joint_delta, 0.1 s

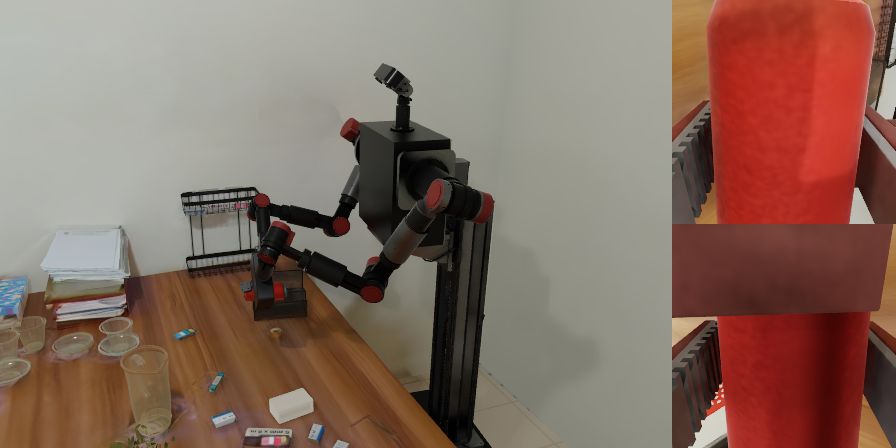R joints 125 -112 -81 -75 22 102 11, 438 -2 206, 5 70 -71, -2 -71 -71, 48. L joints -110 -118 108 -90 -23 96 -30, 471 -1 202, 1 -72 -70, -1 -70 72, 43. Torso joints 651. Base. Head -6 51. Camera 656 1542 978, -24 -91 -34, -97 26 0

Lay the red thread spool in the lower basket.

R500500500500499500500457 L500500500500500500500457 B500500500 E500499
